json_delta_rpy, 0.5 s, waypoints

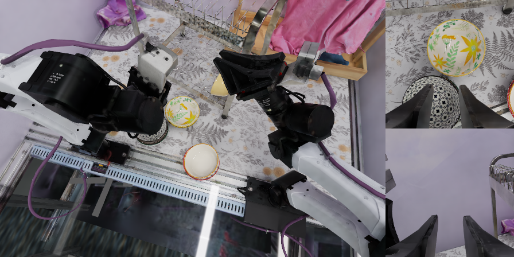R 170 -47 386, 30 76 58, 95 -28 -14, 24. L 109 85 276, 80 -24 -54, -37 -92 -13, 24. Camera -135 -64 705, 39 11 -91, 26 -96 0

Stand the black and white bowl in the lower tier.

{"left": {"position": {"x": -76.1, "y": 18.8, "z": -130.6}, "rotation": {"roll": 11.1, "pitch": -3.0, "yaw": -1.9}}}
